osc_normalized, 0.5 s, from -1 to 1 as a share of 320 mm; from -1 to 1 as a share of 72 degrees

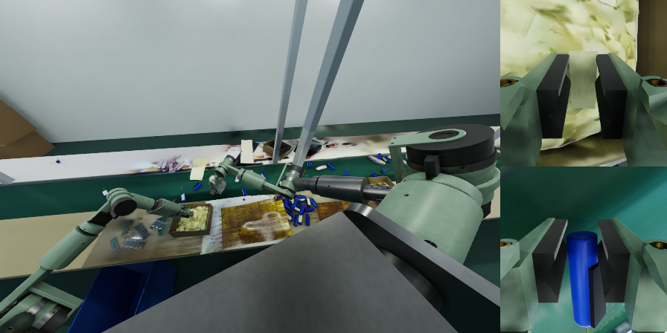R 696 -23 30, 41 14 -90, 64 66 40, 18. L 547 144 98, 5 -45 -89, -26 -87 42, 16. Base. Head -24 45. Camera 101 -23 811, 65 -28 -71, -40 -92 0

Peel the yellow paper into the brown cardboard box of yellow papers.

[0.038, 0.016, -0.080, 0.001, 0.001, -0.004, 0.11, -0.001, 0.002, -0.005, 0.000, 0.000, 0.000, 0.10, 0.000, 0.000, 0.000, 0.000, 0.000]
